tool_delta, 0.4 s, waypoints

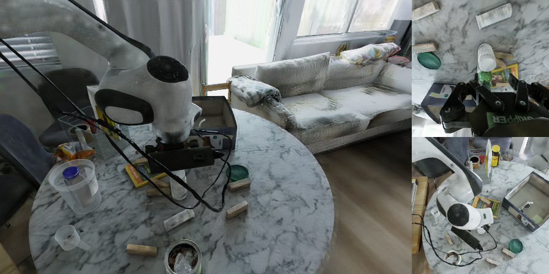R -94 433 474, -9 94 32, -97 -1 -24, 68. Camera 570, 0 58 82, 100 -1 0

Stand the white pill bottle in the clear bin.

R520492542501503499499
